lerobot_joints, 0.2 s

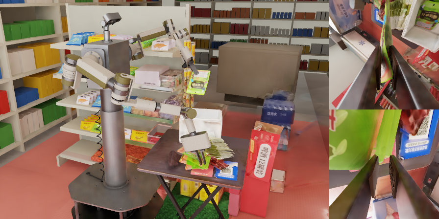R joints -19 74 -49 65 58 -49, 685 -233 70, 35 0 -94, 94 0 35, 15. L joints 162 -40 111 -81 -59 -92, 529 175 464, 61 -40 -69, -19 77 -61, 10. Camera 990 -1678 909, -32 88 -34, 94 34 0
{"right_j1.pos": -18.9, "right_j2.pos": 74.3, "right_j3.pos": -49.3, "right_j4.pos": 65.4, "right_j5.pos": 58.4, "right_j6.pos": -49.1, "right_grip.pos": 18, "left_j1.pos": 162.4, "left_j2.pos": -40.2, "left_j3.pos": 111.2, "left_j4.pos": -81.0, "left_j5.pos": -58.6, "left_j6.pos": -92.1, "left_grip.pos": 12}

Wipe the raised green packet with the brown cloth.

{"right_j1.pos": -19.0, "right_j2.pos": 73.9, "right_j3.pos": -49.2, "right_j4.pos": 66.0, "right_j5.pos": 58.2, "right_j6.pos": -49.9, "right_grip.pos": 17, "left_j1.pos": 162.4, "left_j2.pos": -40.2, "left_j3.pos": 111.2, "left_j4.pos": -81.0, "left_j5.pos": -58.6, "left_j6.pos": -92.1, "left_grip.pos": 6}
